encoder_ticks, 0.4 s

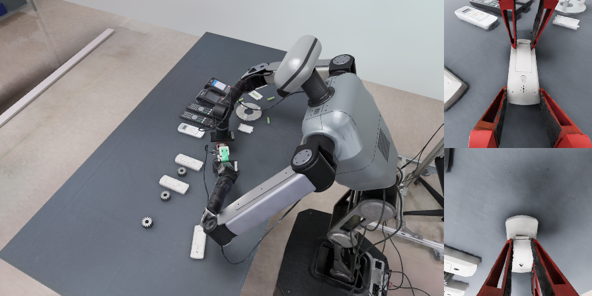R joints 19 166 -84 -23 -87 145, 410 -43 36, 0 0 -100, -87 -49 0, 24. L joints 1 144 -63 72 40 -38, 370 27 12, 38 -66 -65, -87 -49 0, 48. Camera 25 835 1167, 26 -59 -76, -91 -40 0
2264,3939,1093,1781,1057,3702,24,2063,3687,1332,2866,2501,1620,48

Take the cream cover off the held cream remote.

2280,3918,1144,1795,1044,3728,18,2063,3687,1333,2866,2502,1620,5
